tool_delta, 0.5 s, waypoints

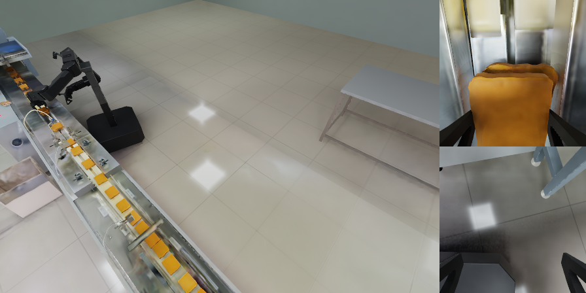R -1873 1495 2186, -50 84 -22, -54 -11 83, 99. L -1742 1251 1690, -8 99 8, 70 0 71, 67. Base. Camera 1303, 0 72 69, 100 0 0

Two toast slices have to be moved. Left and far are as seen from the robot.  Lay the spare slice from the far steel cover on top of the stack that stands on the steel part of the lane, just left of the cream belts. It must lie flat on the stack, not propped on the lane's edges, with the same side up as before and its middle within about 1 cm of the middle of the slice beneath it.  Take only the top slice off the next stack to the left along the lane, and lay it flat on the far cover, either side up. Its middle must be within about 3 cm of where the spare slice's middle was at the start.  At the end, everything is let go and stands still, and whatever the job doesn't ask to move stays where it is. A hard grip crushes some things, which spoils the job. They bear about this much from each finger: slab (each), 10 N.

R500500501500501500500 L498501502500500500512
